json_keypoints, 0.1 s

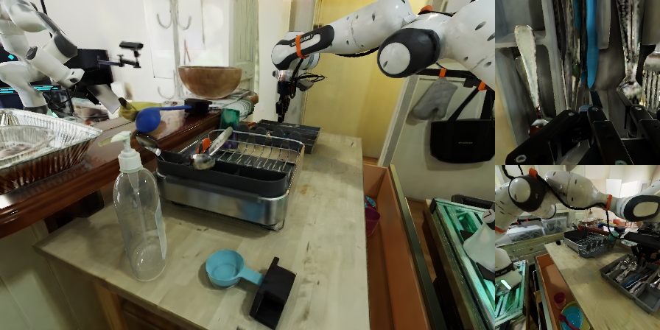R 680 -415 95, 5 -1 -100, 1 100 -1, 21. Camera 383 616 387, 36 -82 -45, -91 -42 3
{"arm": {"points": [674.2, -414.5, 214.4, 680.2, -436.1, 94.7, 680.7, -394.7, 94.5]}}

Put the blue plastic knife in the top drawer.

{"arm": {"points": [675.8, -418.6, 198.8, 679.4, -440.2, 79.0, 679.9, -398.4, 78.7]}}
